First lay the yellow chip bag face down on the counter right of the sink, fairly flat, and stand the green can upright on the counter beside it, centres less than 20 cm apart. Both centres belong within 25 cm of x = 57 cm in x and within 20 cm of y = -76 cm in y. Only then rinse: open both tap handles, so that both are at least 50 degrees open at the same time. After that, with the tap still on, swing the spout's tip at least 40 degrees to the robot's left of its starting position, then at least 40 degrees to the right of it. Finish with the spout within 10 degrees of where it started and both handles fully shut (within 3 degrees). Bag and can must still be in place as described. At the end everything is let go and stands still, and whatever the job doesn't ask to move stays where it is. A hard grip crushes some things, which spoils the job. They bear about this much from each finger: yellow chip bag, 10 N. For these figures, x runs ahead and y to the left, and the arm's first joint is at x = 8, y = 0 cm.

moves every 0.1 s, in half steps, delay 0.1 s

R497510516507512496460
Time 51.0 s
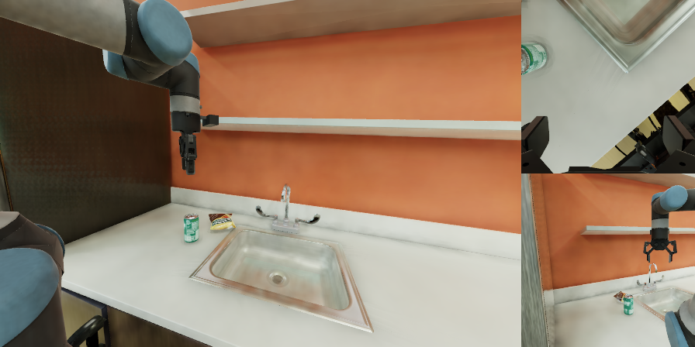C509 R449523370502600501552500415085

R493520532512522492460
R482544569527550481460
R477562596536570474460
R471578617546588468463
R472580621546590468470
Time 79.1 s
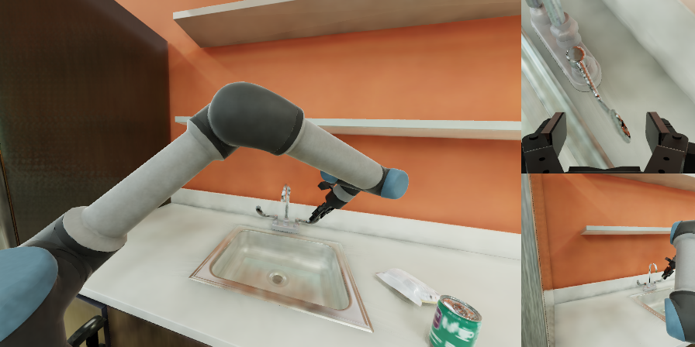C509 R566578425464582544578501563060

R440494450502534499470
R429494464502534499471
R428492473499534498487
R448472481499526498500
R470450480500516500500
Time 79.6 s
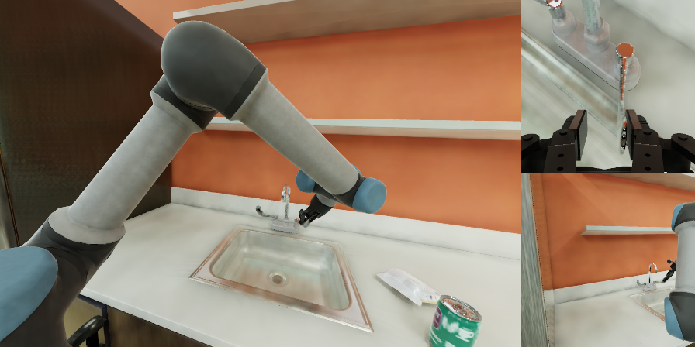C509 R551577416476582552591501540030

R482432478502516499500
R476432472500524500500
R440448465499554498530
R411466460500578500530
R390482479500594500529
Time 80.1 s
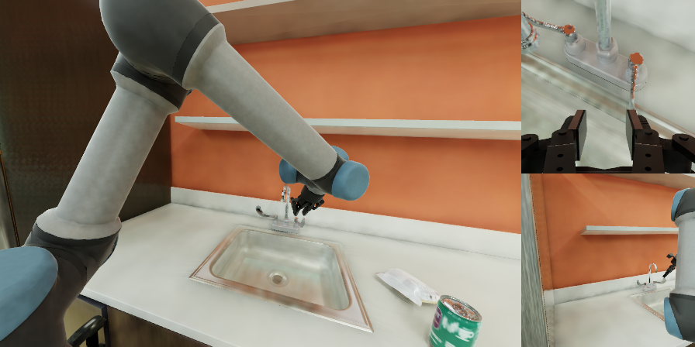C509 R542566411491582556599500516038

R396484502500592500515
R402490547499588498500
R408492572501586497500
R415494601502582499500
R419498606500580500500
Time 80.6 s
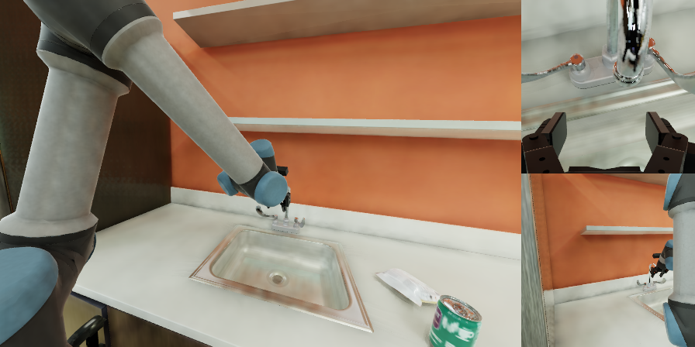C509 R519563418530582549585500447060

R424502609500578500500
R427504604500574500500
R443514584500560500500
R457524567500548500500
R481542538500528500500
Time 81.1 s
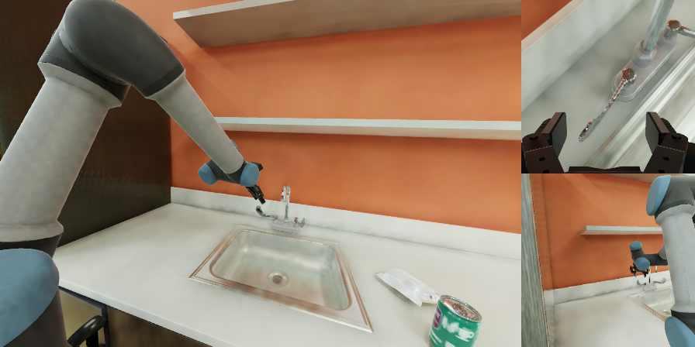C509 R503565441551582525544500410060

R495552523500516500500
R509556501500502500500
R512552492500496500500
R515532462500484500500
R516518440500474500500
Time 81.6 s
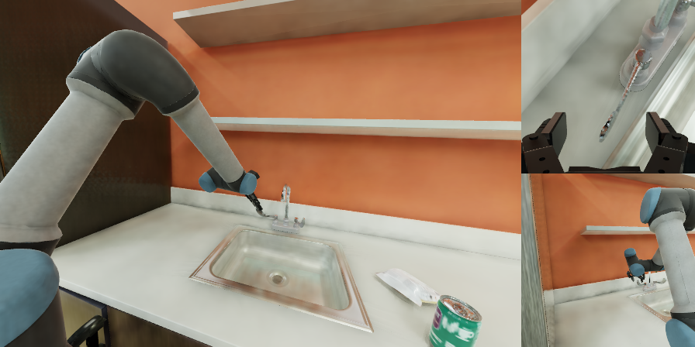C509 R503576444553582521537500407060

R524502425500468500470
R533500426502466499470
R547496432502468499471
R557496437501468497487
R548478453499474498500
